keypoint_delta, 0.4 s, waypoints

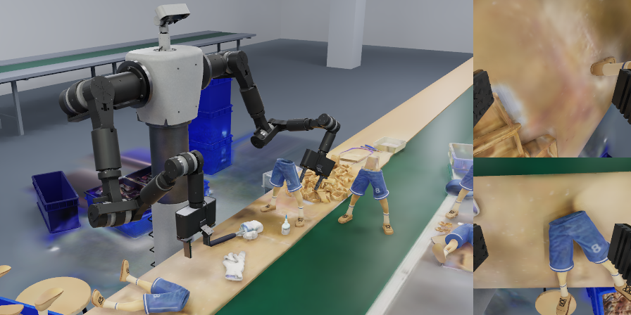R -119 782 1346, 0 100 0, -58 0 -81, 80. L 323 889 2091, -41 85 -33, -86 -48 -18, 80. Camera 1000, 0 34 94, 100 0 0

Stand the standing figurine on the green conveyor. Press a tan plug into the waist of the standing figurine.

R500500500500500500500500500 L539505504570570534570499599
